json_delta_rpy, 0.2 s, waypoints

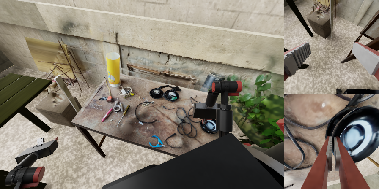R 304 -516 48, -12 -17 -98, -52 -83 21, 3. L 556 409 -46, 75 3 -66, 2 -100 -1, 70. Base. Head -20 48. Camera 107 -20 684, 63 -25 -74, -35 -94 2

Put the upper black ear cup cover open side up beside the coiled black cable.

{"right": {"position": {"x": 2.9, "y": -1.6, "z": 22.7}, "grip": 0.00}, "left": {"position": {"x": 0.1, "y": -0.1, "z": 0.0}}, "head": {"pan": 0.1, "tilt": -0.1}}
